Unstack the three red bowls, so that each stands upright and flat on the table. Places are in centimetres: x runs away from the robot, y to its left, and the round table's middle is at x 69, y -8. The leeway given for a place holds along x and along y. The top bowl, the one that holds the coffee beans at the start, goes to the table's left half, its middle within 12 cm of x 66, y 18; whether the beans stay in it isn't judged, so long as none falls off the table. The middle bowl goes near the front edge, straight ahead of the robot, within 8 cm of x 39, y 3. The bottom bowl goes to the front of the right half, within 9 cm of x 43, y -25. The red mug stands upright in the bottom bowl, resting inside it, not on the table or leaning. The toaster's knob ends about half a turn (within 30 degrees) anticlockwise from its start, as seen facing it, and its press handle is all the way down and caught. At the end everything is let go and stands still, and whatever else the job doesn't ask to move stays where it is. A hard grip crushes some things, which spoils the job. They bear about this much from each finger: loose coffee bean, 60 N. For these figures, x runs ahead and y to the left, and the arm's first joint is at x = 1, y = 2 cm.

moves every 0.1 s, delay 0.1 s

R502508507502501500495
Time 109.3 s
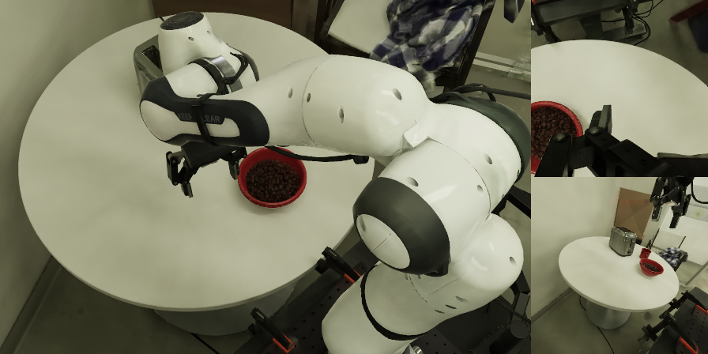C559 R474756387508596471412493453088e546646326

R504516515503501501495
R508531528506502501487
R513543539508503501490
R518552548510503501483
R519556551510503501491
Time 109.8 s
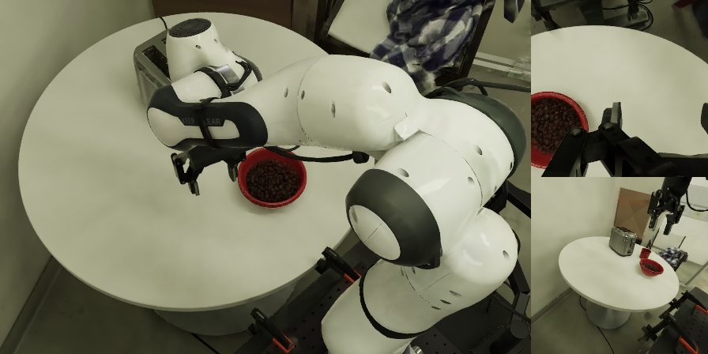C559 R475764393505597477411494455072e544647329

R519556552511502501482
R518556552511502501491
R518555552511502501482
R517555552511502501491
R516552548510501501486
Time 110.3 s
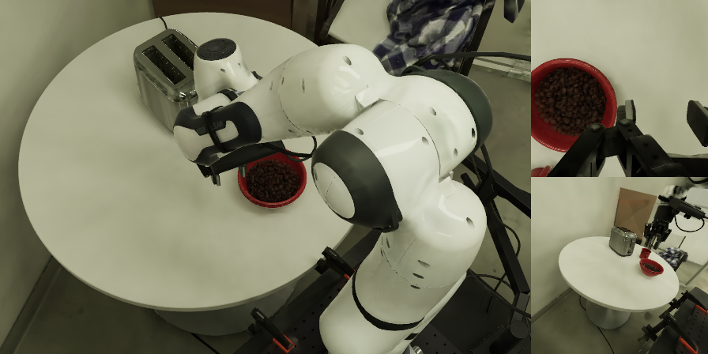C559 R480784411501599490409497460047e537649340

R514549543509501500494
R511541532506500500494
R507533523505499500500
R503522516503498500500
R501514513
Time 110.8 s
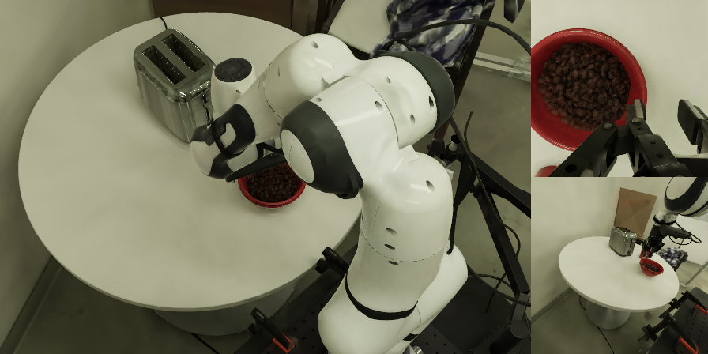C559 R484800421500600498407499462036e529653352

R501507512
R501502511
R501500511
R501499511
R501499510
R501499510
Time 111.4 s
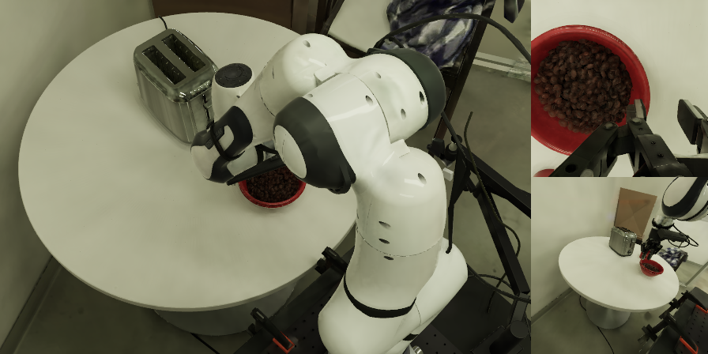C559 R484803422500600498408499462036e528655354

R501500509
R501501506
R500501503
hold
hold
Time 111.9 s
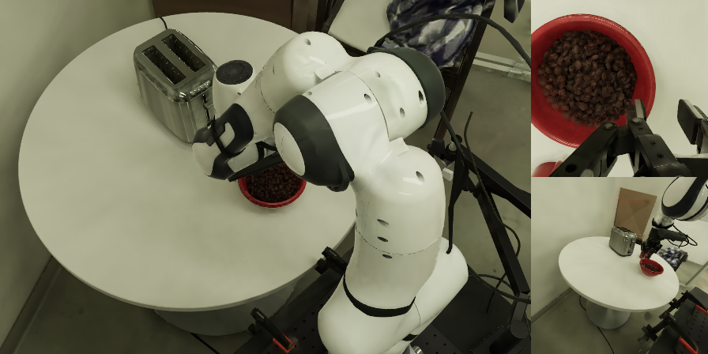C559 R484803425500600499408500460036e527655355

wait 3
R500504499499501503500
R499509499498501505500
R499519499495501512500
R499529498493501517500
R500534498493501516500
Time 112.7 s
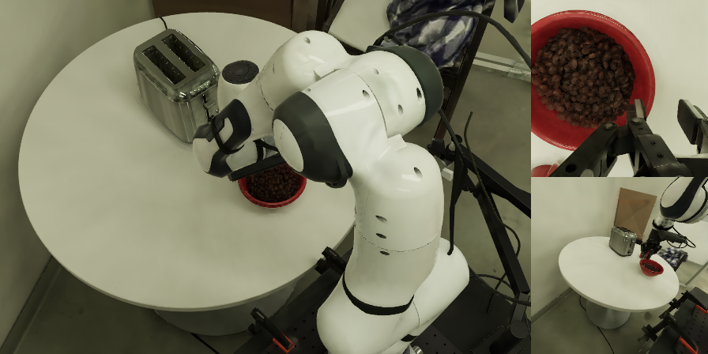C559 R484805425494600497409494460036e527656358

R501535499494501512500
R498530500497501508500
R494524500498501505500
R492517500499501504500
R492512499499501503500
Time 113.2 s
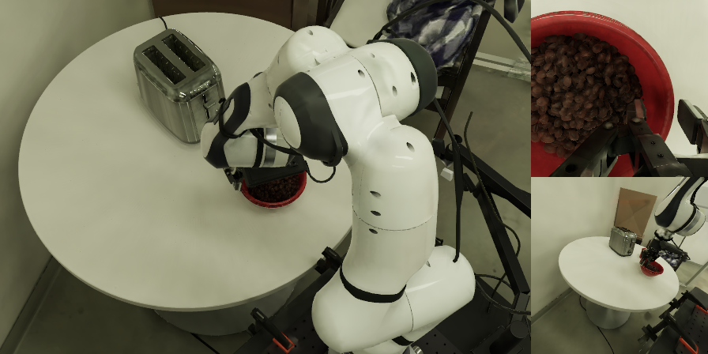C559 R486816425483598492410481460036e528661367

R493507500500502502464
R495504500500502502464
R496502500500502502467
R496501499499502502476
R498501499499502502483
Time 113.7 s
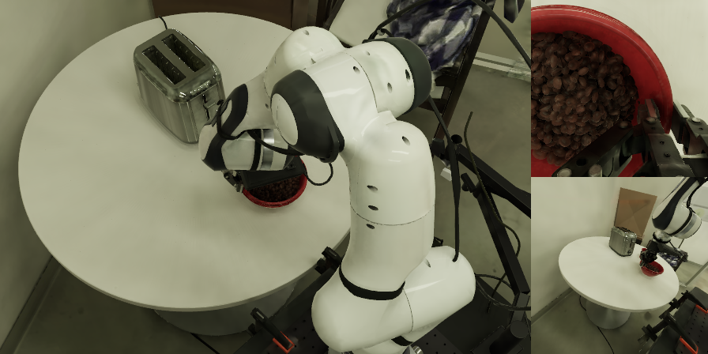C559 R485819425483598492410481460017e527663370

R498501499499502502483
R498499498499501502483
R498496498
R498489497
R498482497
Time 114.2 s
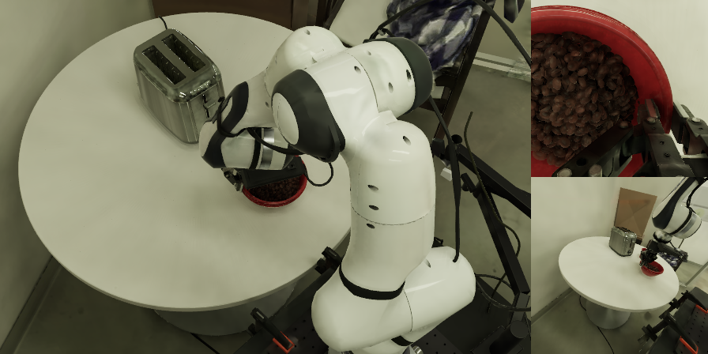C559 R485819425481598492410480462017e527663369

R498472497501500496490
R498463496503500492490
R500458495506500481490
R502456493509500473485
R504457490512501468487
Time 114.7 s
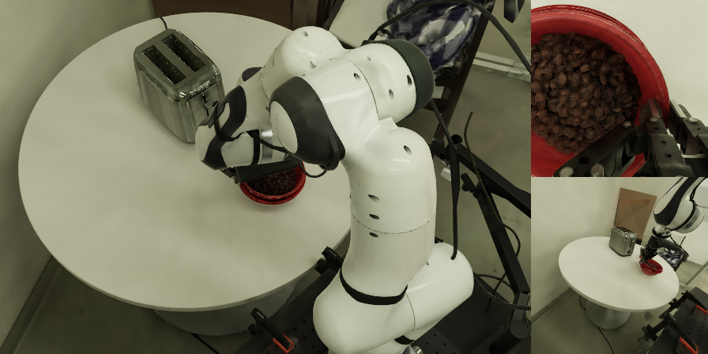C559 R484812427490599496409489460012e526660364

R505459491514502466490
R506464494512503471491
R508468500511503476492
R510475505508503484492
R512481507506503489492
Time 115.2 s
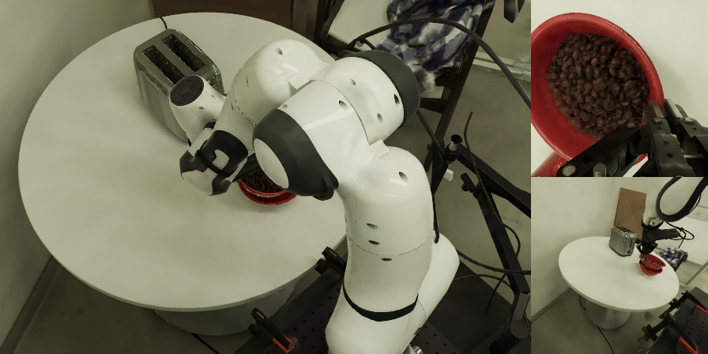C559 R482803423523597508412524459008e521657354

R512485507505503493492
R511487506504502495492
R509487504504502495492
R508488503503501496492
R505488502503501497492
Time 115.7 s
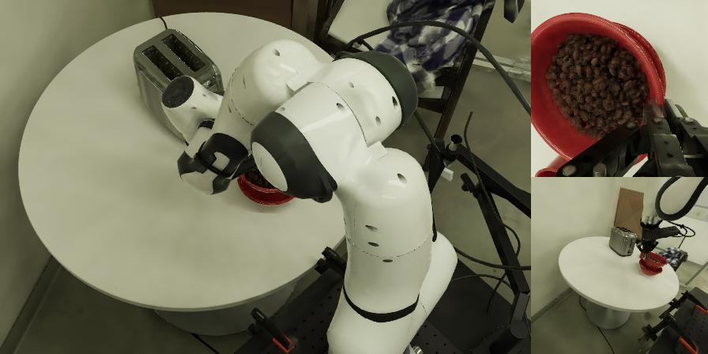C559 R484801425528595511413530462008e520656353

R503490500
R502493499
R502497499
R502500498
R502502498
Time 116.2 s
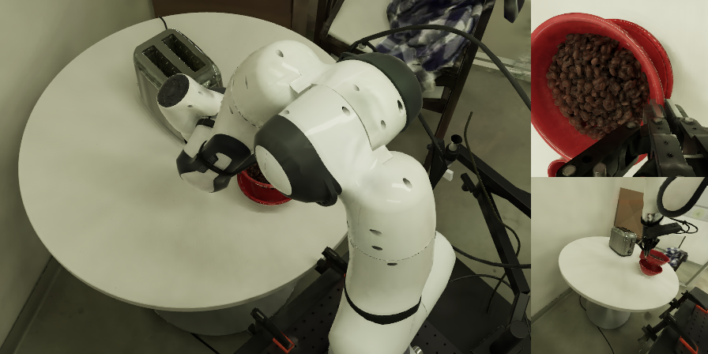C559 R485798426530594513413533463008e521655351

R502503497
R501503497
R500502498
hold
hold
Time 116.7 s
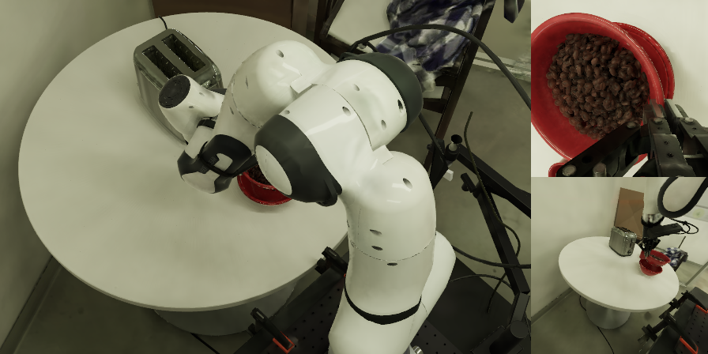C559 R485799425531594512413533463008e521655351

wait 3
R485501498500498500492
R472501496500496500492
R451501492500493500492
R435501490500491500492
R425502490499490500492
R421505490499490498492
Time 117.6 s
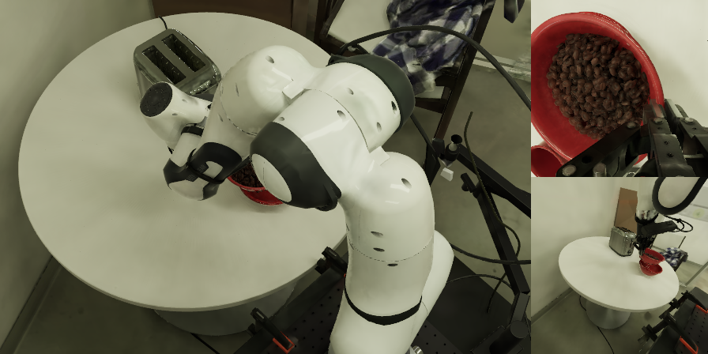C559 R473797422528595516416532456008e518656350

R420507490498491498492
R420509490498491497492
R419510489497492498492
R419510489497491498492
R419510489497491498492
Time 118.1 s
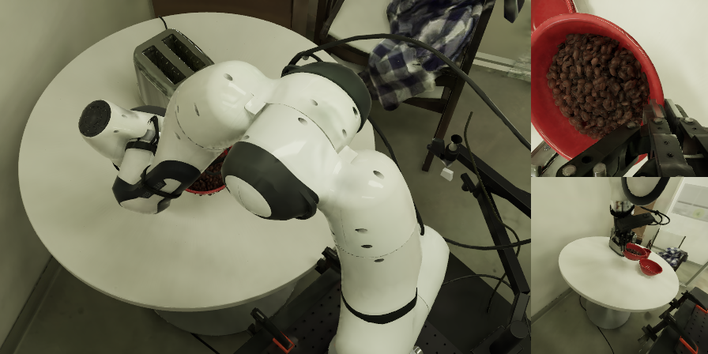C559 R446796416524594522424533444008e508661350

R418510489497490497492
R418511488496490497492
R417512488496490497492
R420520488496490497492
R424529489496490497492
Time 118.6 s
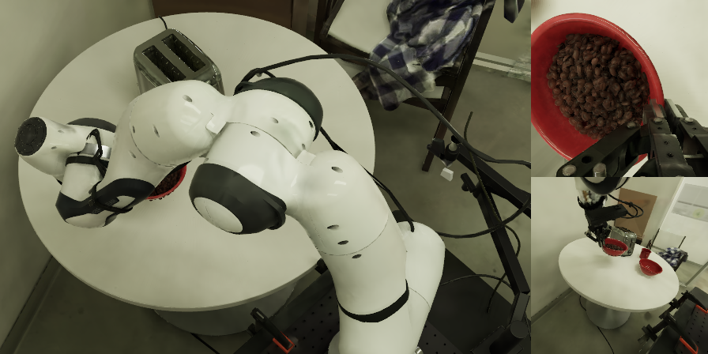C559 R418796410522594526432534435008e496670350

R442543492495493497492
R458554495495495497492
R475557499495498497492
R485554500496499498492
R489545500496500499492
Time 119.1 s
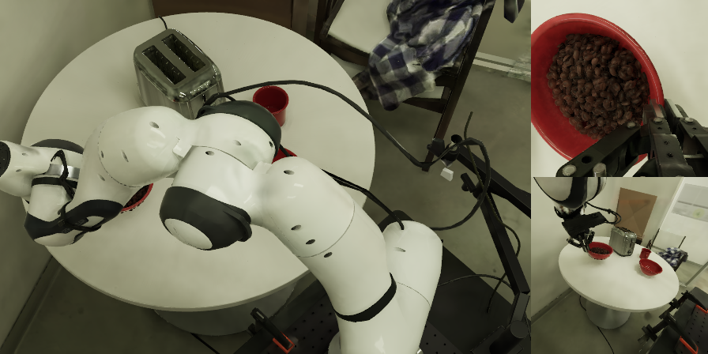C559 R402808407521594527438535429008e484684352

R489538500497500500492
R490529501
R490524501
R491518502
R492514502
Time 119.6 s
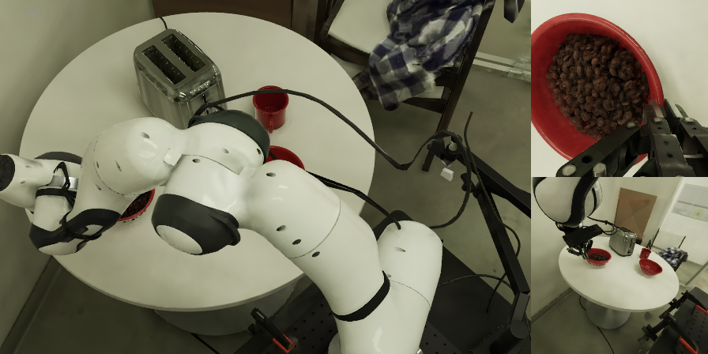C559 R401818407522594526439535428008e481691353

R493512501
R493511501
R494511501
R495510501
R496508500
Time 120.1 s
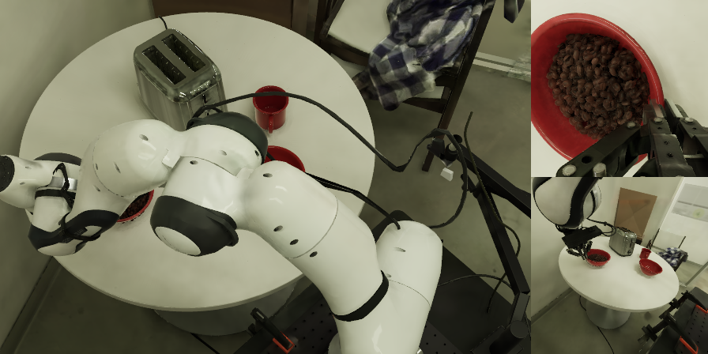C559 R400819407522594526439534429008e480692354

R497505500
hold
hold
R501500499
R502500498
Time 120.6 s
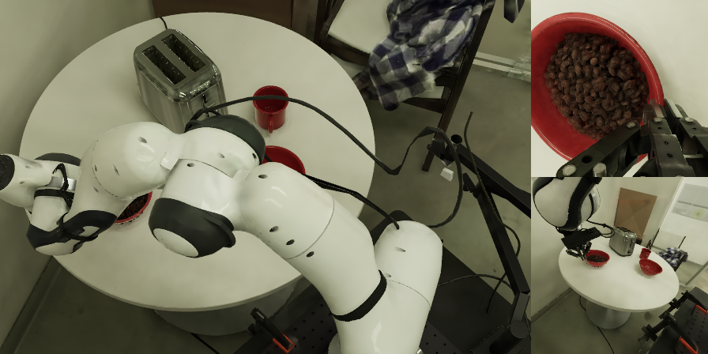C559 R399821408522594525438533429007e479694354

R502500498
R502500498
R502500498
R502500498
R502500498
R502500498
R502500498499500500533
R502499498499500500533
R502499499500500500531
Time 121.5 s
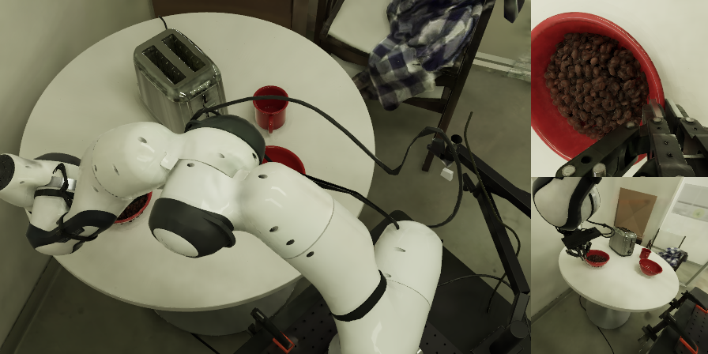C559 R399821408522595525439533428013e479694354

R502499499500500500522
R502489499500500500514
R502479499500500500505
R507458501500501500500
R514440501499502501500
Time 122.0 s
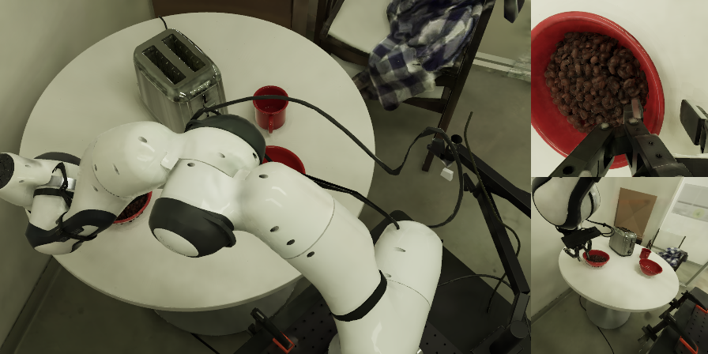C559 R399819408521595525439532428040e480693354

R539445505496505503500
R561457508494508506500
R581475512493511508500
R589488513492512510500
R592494511492512511500
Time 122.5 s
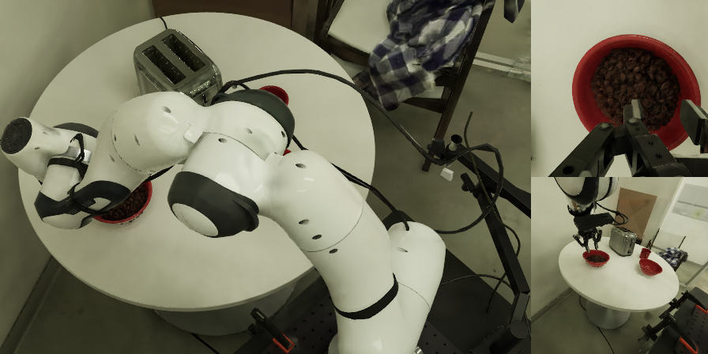C559 R411805412518597518431526432040e490679355

R590495508492511512500
R587493506493511512500
R584491505493511512500
R582490505494511512500
R580490505494511513500
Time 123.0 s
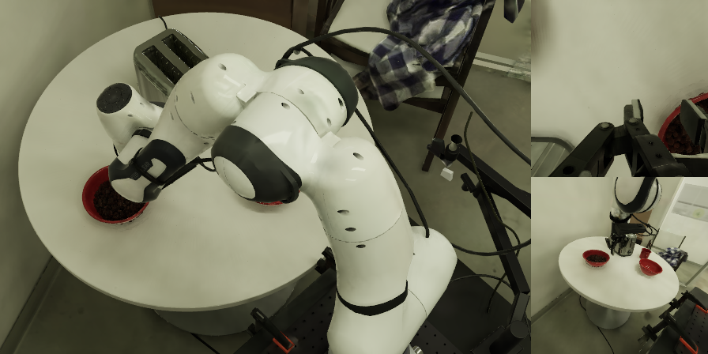C559 R443806420508599506419510443040e508666359

R578490506494511513500
R577491506494511513500
R573492507495511512495
R569493507496510511495
R551499505498508508500
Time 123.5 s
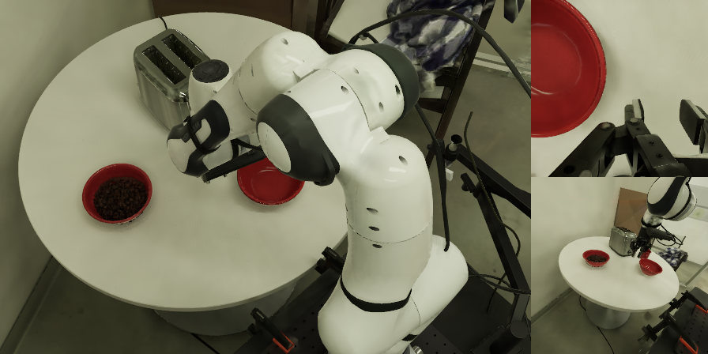C559 R472805425494600495410493456037e523659360

R535505503499505506500
R516508499500502504500
R503509498
R497506499
R496505501
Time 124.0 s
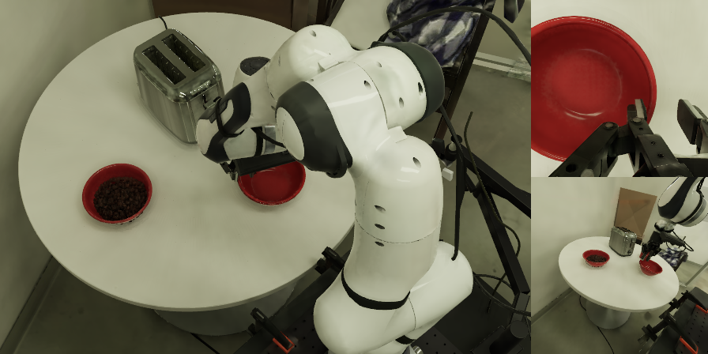C559 R485807426489599493409487462035e528657361

R497503502
R498502503
R498501503
R498501503
R499501502
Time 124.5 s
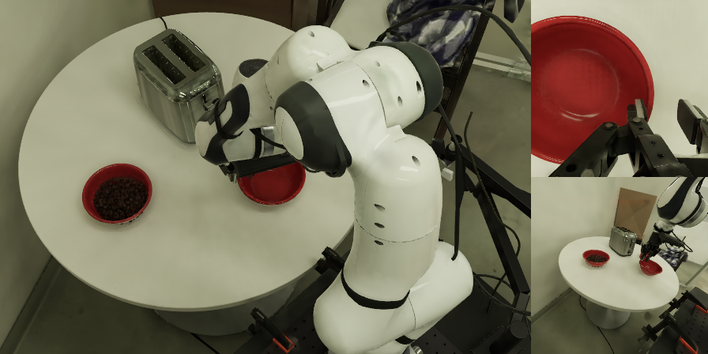C559 R484808426488599493409486462035e528658362

hold
hold
hold
hold
R500505500499500502500
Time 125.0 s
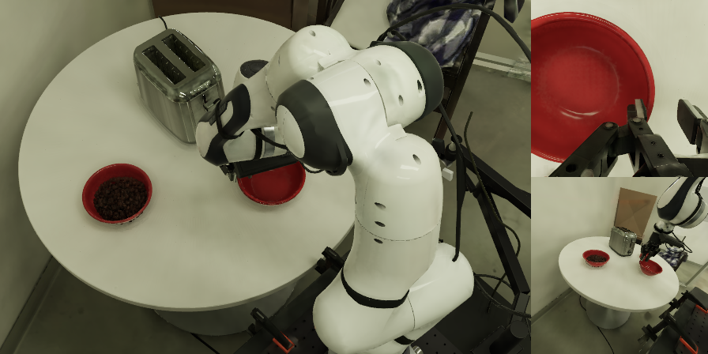C559 R484808427487599494409486462035e529658362

R500510500498500505500
R501520500497500507500
R501529501497500509500
R501530502497500506500
R499529503498500504500
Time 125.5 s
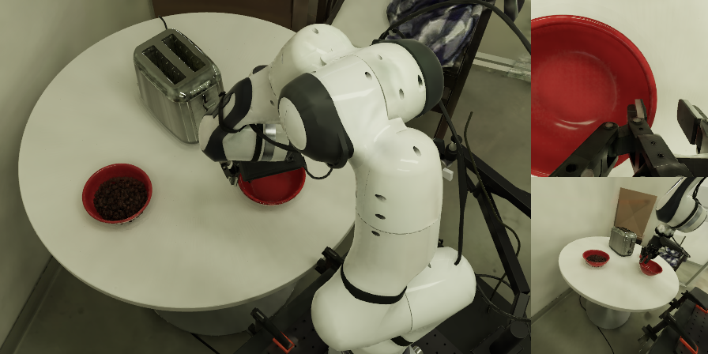C559 R484813426480598491410478462035e529660366

R496522504
R493515506
R493509506500500501464
R494505507500500501464
R495502507500500501467
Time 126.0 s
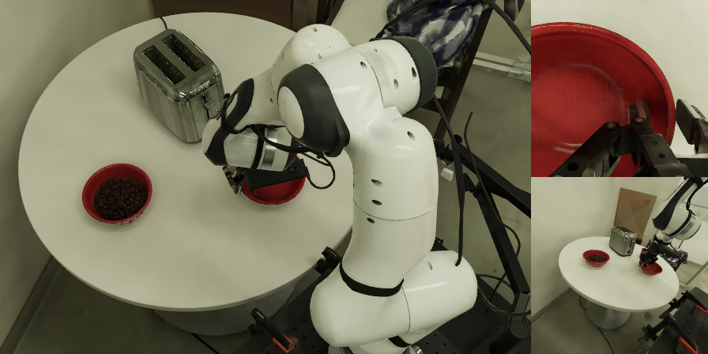C559 R485820425478597490410476463028e529664372

R495501507500500501477
R496501505500500500480
R496502504500500500480
R497499503499500500480
R497496502
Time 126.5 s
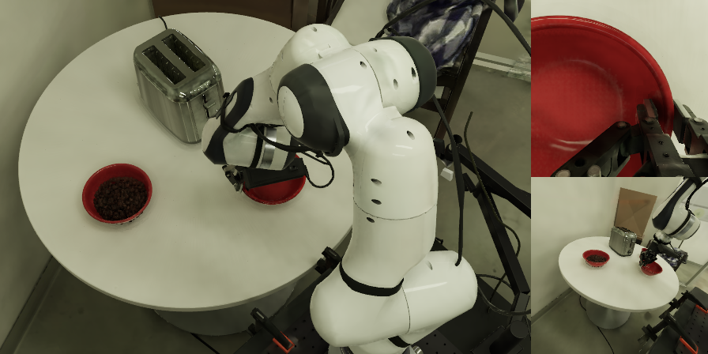C559 R484820426478597491410476463019e529664372

R497489501
R498482499
R499473498501500495490
R500464497502500489490
R501460495506500479490
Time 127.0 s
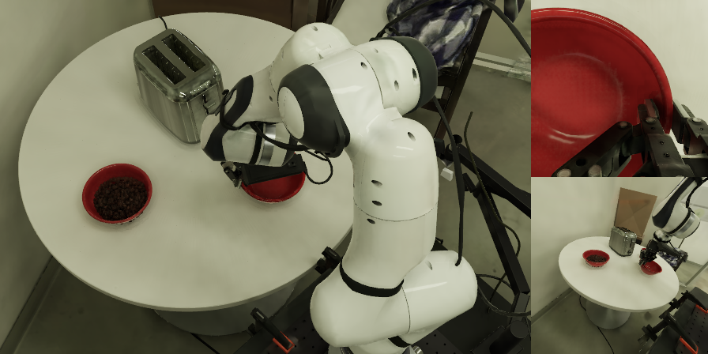C559 R483817428479597492410477462017e529663371

R502458492509500471484
R502459490512501466487
R504460490514502465489
R507464495513503470490
R510468501511503475492
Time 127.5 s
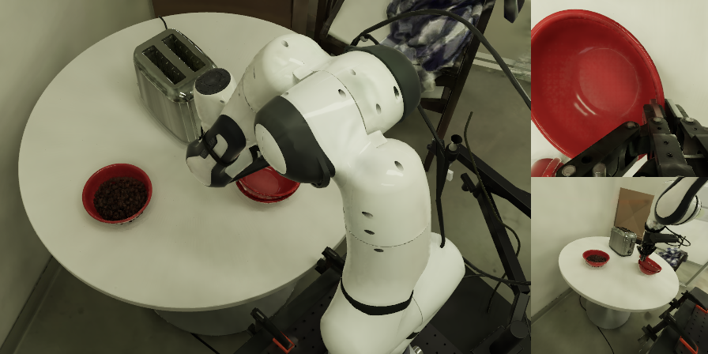C559 R482807426512599504410513459008e521658358

R512476506508503483492
R513481508506503489492
R513485508505503493492
R512487506504502495492
R510488505503502495492
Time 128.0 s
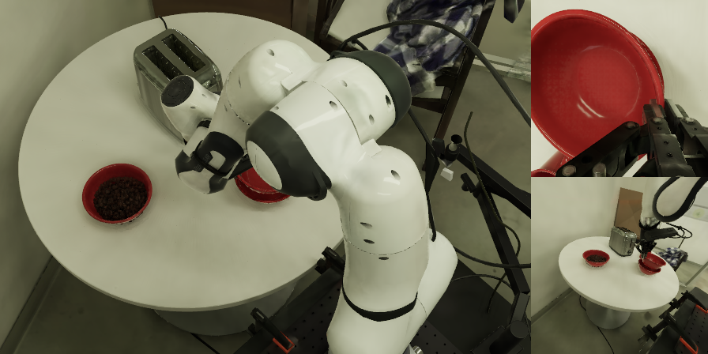C559 R482803426526596510412528461008e519658354

R509488504503501495492
R506489502503501496492
R503491501502501498492
R502494499
R501497499
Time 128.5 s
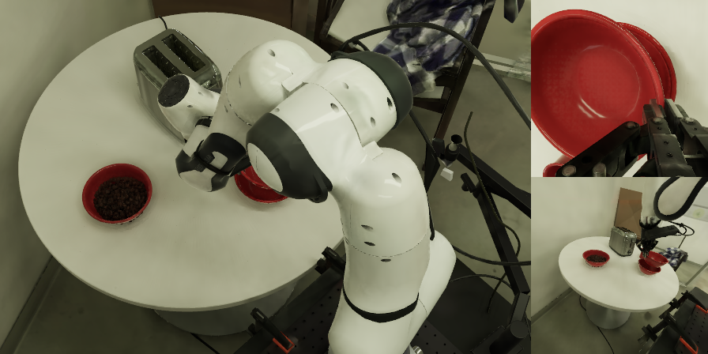C559 R484801427531594512413533463008e519657353

R502500499
R502501499
R501502498
R501502498
R501502498
R501502498
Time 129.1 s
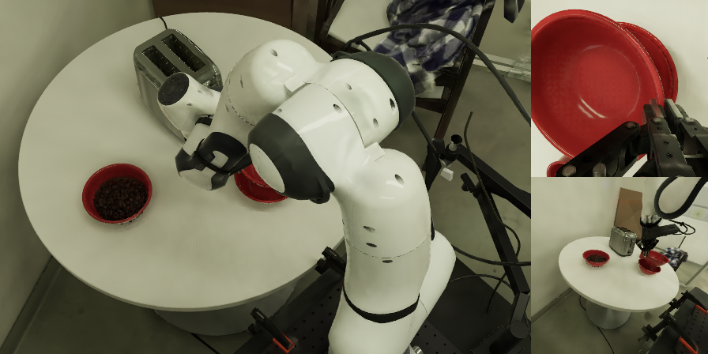C559 R485800427531594512413533464008e519657353

hold
hold
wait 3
R494500491500498501492
R490500481500496501492
R482500462500493501492
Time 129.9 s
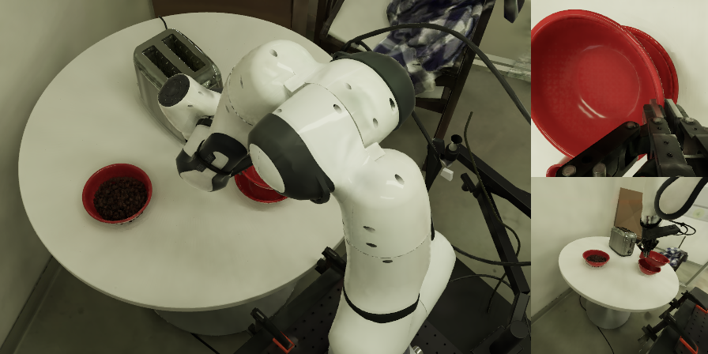C559 R485800426531594512413533463008e519656352

R475499446501492501492
R470498435501491501492
R469497429501490502492
R470497429501490502492
R472497430501490502492
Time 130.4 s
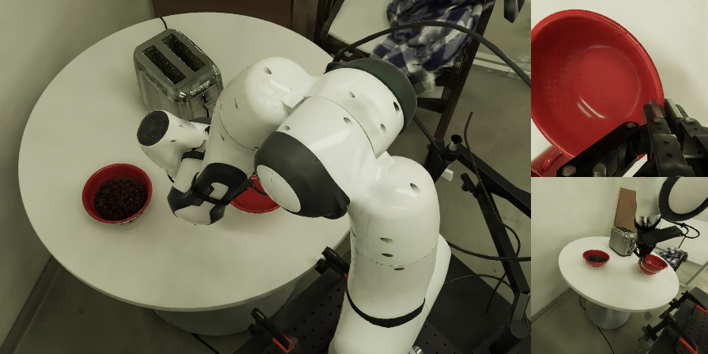C559 R476801407530594515418534453008e520654346

R474504434500491502492
R475511437500491502492
R481525453500494501492
R487536468501496501492
R492542484
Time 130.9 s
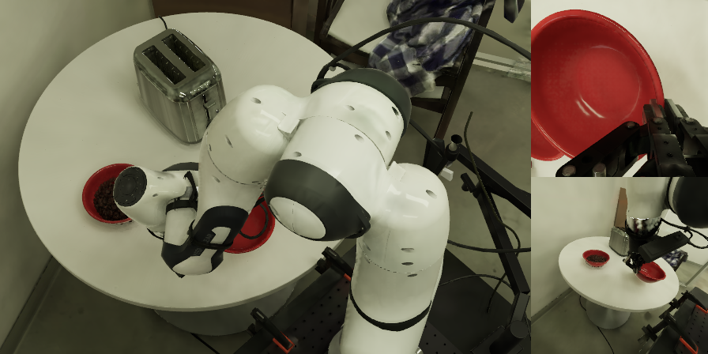C559 R467804383527594519424533444008e520653340

R495545494
R496541499
R495535502
R493527505
R492521507
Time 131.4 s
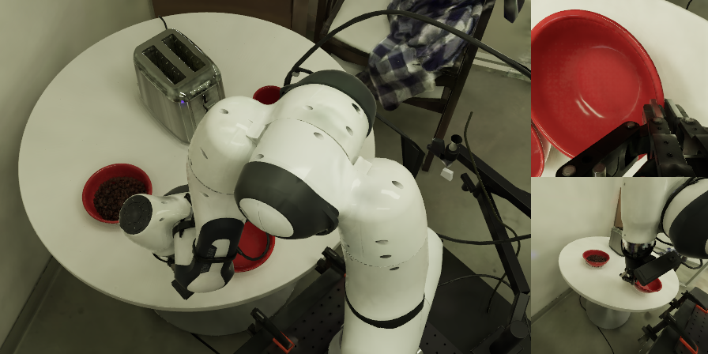C559 R468816379527594519425533443008e511657343

R491515507
R492511506
R492508506
R492507505
R493506505
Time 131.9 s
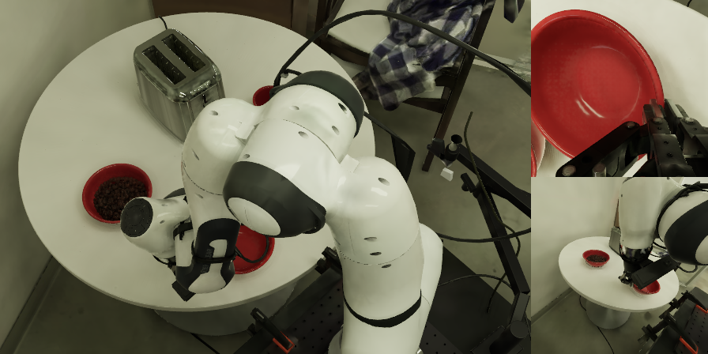C559 R468819379527594519425533443008e508659344

R493506505
R494506504
R496505503
R497503501
hold
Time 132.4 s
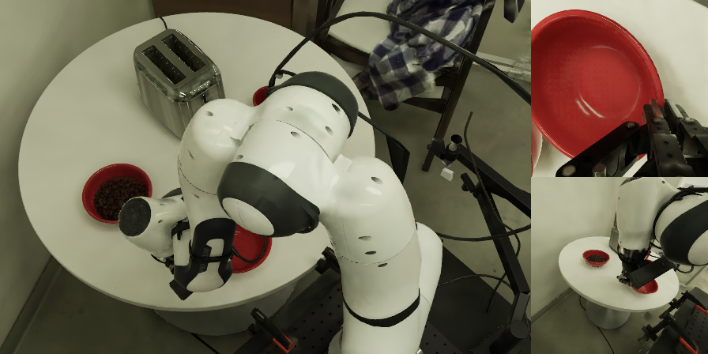C559 R466820380527594519424533444008e507660345

hold
hold
hold
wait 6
R501499499499500500532
R501499499499500500532
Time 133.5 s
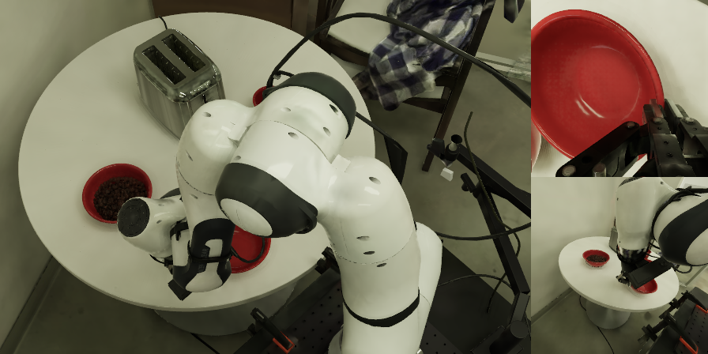C559 R466820381527594520424533444009e506660345

R501499499499500500531
R501499499499500500522
R501489499499500500513
R501479499
R504458504
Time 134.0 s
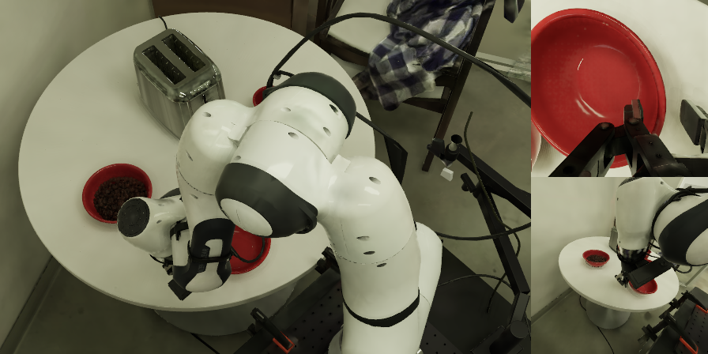C559 R465820381526594520424533443040e507660345

R507440509499502500500
R517445528499505500500
R526456546499508500500
R534475560499510500500
R538490568498511499500
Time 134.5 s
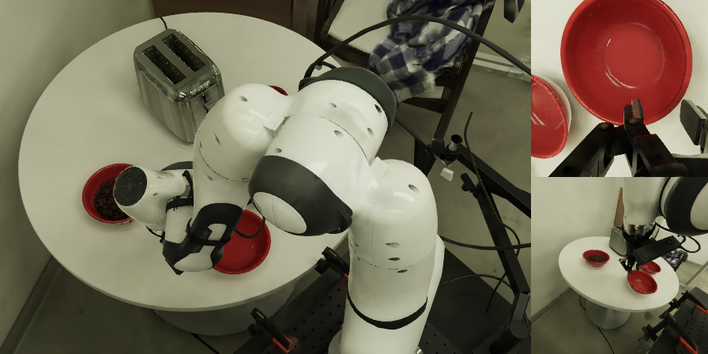C559 R467806391526594520422533447040e517655343

R536498571498511499500
R530501572498511499500
R524505570498511499500
R520508568498510499500
R513514553498508499500
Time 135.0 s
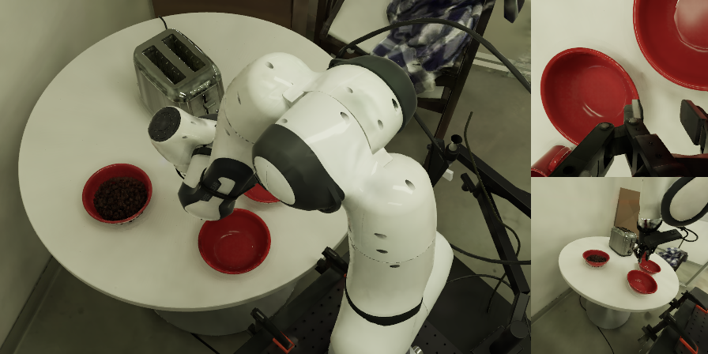C559 R481803416529595516415533458040e520656350

R508519539498506499500
R502520522498503499500
R498518512
R495513507
R495507505
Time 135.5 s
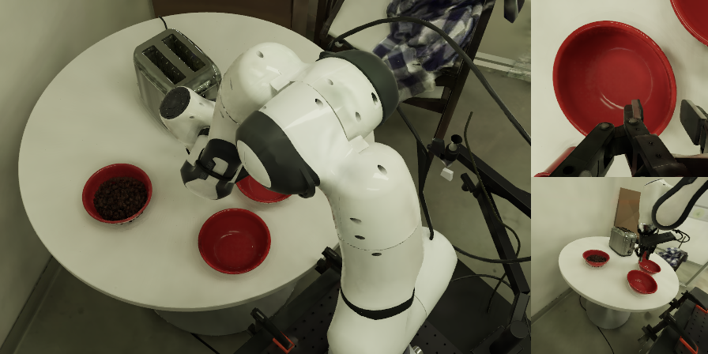C559 R485808427531594513414534462040e515660357

R495503505
R495501505
R495501504
R496501504
R497502503
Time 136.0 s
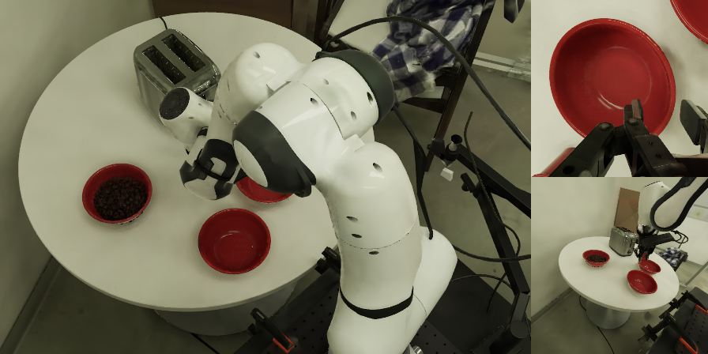C559 R484809428531594513414534462040e514661358

R498502503
R499502502
hold
hold
hold
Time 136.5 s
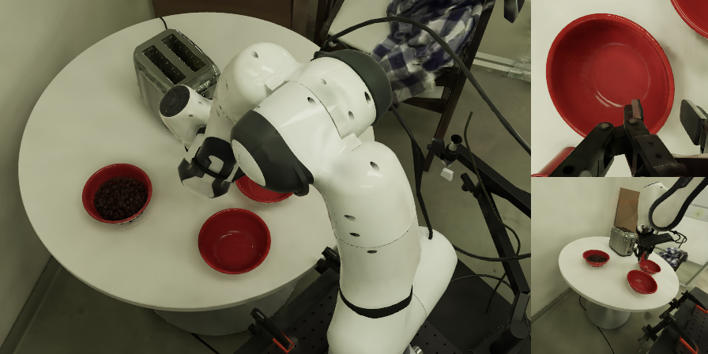C559 R483810429530594512413533462040e514662359

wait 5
R500504499
R500510499
R499520499
R499529499
R499532500
R500530501
